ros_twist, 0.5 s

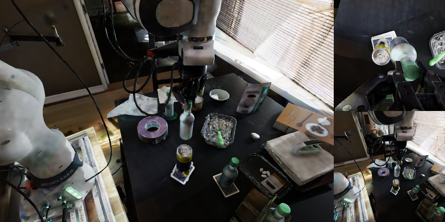R 415 -83 319, -2 1 -100, 97 23 -1, 26. Camera 155 -401 647, 37 66 -66, 86 -52 -3

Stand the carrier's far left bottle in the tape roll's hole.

twist: {linear: {x: -0.021, y: 0.111, z: -0.025}, angular: {x: 0.00, y: 0.00, z: 0.00}}
gripper: {position: 0.000}
